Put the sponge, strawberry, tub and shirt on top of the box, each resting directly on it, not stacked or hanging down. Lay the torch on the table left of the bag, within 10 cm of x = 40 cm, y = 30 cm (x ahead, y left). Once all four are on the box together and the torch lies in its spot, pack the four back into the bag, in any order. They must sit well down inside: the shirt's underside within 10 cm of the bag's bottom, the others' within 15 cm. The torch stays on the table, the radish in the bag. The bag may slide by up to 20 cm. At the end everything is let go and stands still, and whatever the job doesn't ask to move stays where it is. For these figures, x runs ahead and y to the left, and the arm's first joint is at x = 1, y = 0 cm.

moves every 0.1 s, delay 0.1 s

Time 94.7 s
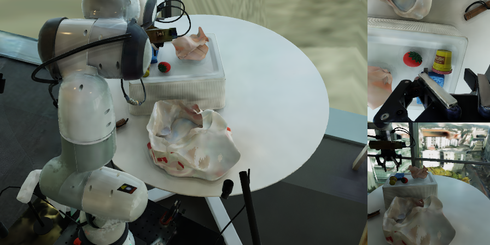C551 R470741519497599511402500482063e459632401

R499499498
R500499498
R501499498
R501499498
R500499498
R500499498
R500499498
R500499498
R500499498
R500499498
R500499498
R500500498
R500500498
R500501498
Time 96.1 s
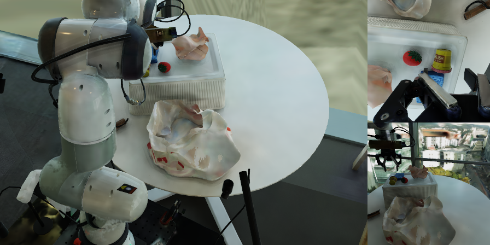C551 R470741519497599512402500482063e459632400

R500501498
R500501498
hold
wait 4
R498514502500504500500
R497526502500508500500
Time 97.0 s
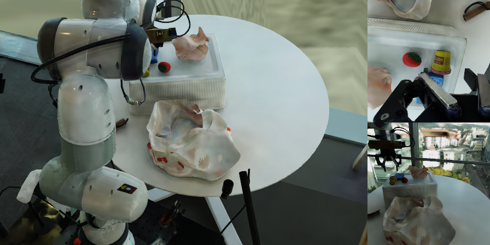C551 R470741518497599511402499483063e459632400

R496534504501510500500
R496531506501508499500
R497529509501504499500
R499525510
R500523511
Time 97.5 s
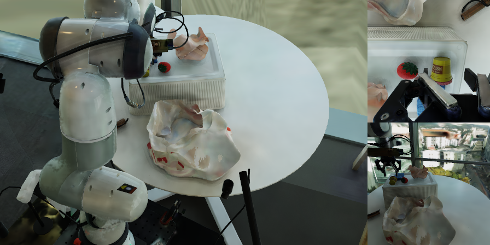C551 R469749517497599511400498491063e460633402

R501521511
R501519511
R502518510
R502517510501500497500
R502516510501500497500
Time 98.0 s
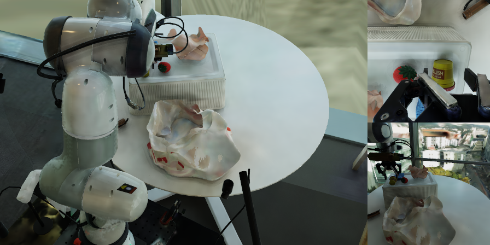C551 R468754517496599511400497492063e460635405

R501515510501500497500
R501513509
R502510509
R502508509
R503507509
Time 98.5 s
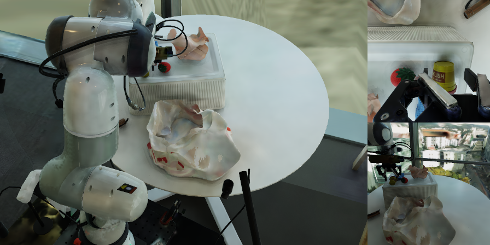C551 R468757518497599511400498492063e461636407

R503507509501500497460
R503507508501499497460
R501506508501499498460
R501504507501500499460
R501502505500500500460
